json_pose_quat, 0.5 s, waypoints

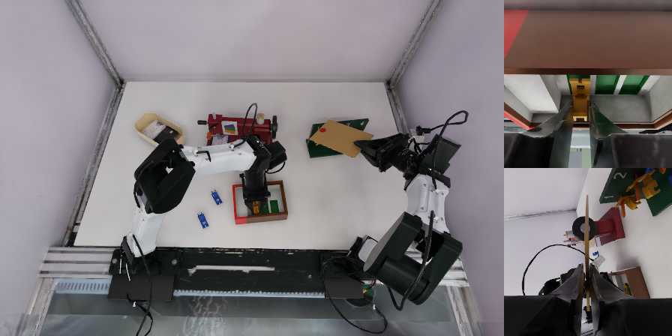R 294 -314 210, 80 51 -31, -21 -24 -95, 3. L 168 -16 42, -12 -1 -99, 11 -99 -1, 14. Camera -147 -22 874, 48 2 -88, 2 -100 -1
{"right": {"position": [0.294, -0.314, 0.210], "rotation": [0.503, -0.725, 0.359, -0.304], "gripper": 0.003}, "left": {"position": [0.168, -0.016, 0.042], "rotation": [0.001, 0.996, 0.057, -0.061], "gripper": 0.014}}

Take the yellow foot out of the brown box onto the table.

{"right": {"position": [0.295, -0.314, 0.210], "gripper": 0.000}, "left": {"position": [0.173, -0.015, 0.084], "rotation": [0.005, 0.997, 0.059, -0.058], "gripper": 0.000}}
